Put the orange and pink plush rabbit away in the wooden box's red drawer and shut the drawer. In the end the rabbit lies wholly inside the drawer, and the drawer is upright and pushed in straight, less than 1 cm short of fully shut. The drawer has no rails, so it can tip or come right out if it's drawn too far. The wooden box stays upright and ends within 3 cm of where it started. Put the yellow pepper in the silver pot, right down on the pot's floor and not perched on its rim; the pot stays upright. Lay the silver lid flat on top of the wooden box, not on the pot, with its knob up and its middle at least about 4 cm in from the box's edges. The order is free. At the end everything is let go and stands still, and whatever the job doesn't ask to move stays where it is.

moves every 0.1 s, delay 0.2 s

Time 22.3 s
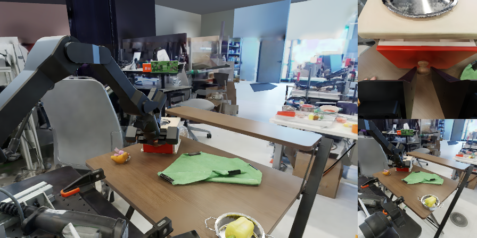C516 R472580437511573568599498486021

R499500486
R499500486
R499500486
R499500485
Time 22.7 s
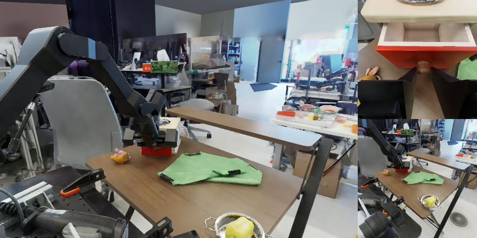C516 R471580431510573568599498486021

R498500485
R499500485
R499499487
R499501487
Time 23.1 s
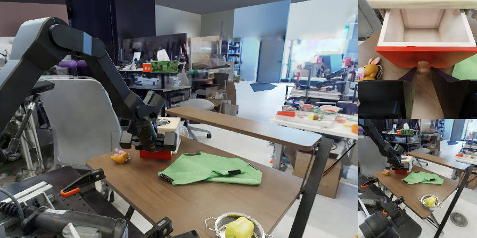C516 R471581425510573567599498486021

R499503487
R499503489
R500502492
R500503493
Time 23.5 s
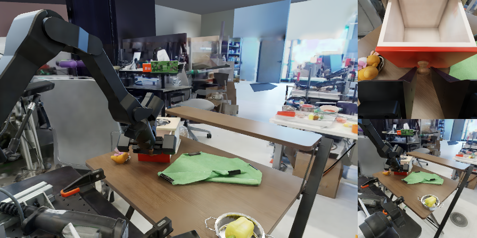C516 R470581420511573568599498486021

R499502496499500500522
R500500498499501500522
R500499500500500500514
hold
